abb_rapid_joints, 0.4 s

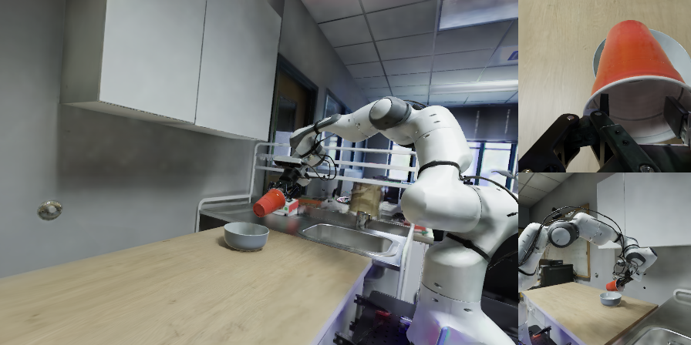R joints -59 34 32 -89 25 96 58, 584 -181 332, 5 72 -69, 100 -6 1, 57. Camera 84 736 496, 54 -84 -5, -83 -54 10
MoveAbsJ [-58.6,33.8,32.3,-88.8,24.7,95.6,57.7], vmax, fine, tool0;
g_MoveTo 56.5;

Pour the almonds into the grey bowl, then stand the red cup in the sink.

MoveAbsJ [-57.3,30.0,29.1,-88.1,14.3,95.8,54.9], vmax, fine, tool0;
g_MoveTo 57.1;
